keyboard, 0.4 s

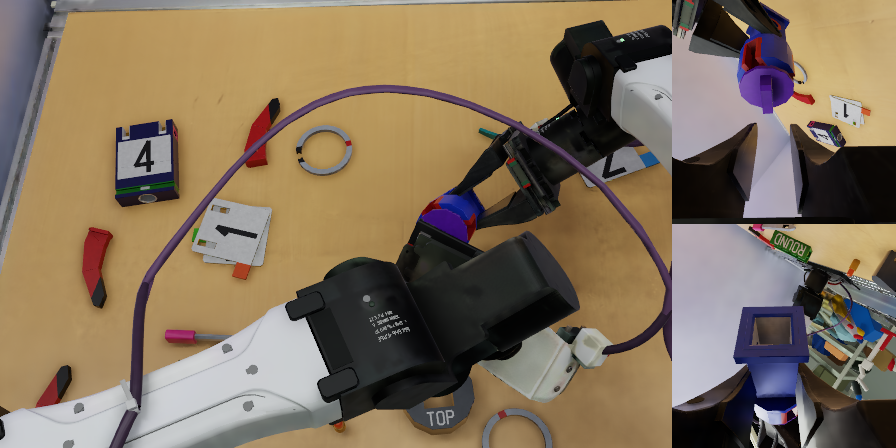R 53 707 349, -83 49 -26, 49 46 -74, 31. L 18 624 271, 21 77 61, -44 63 -64, 29. Camera 854, -9 90 43, 99 10 0

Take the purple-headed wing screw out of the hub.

R> x15
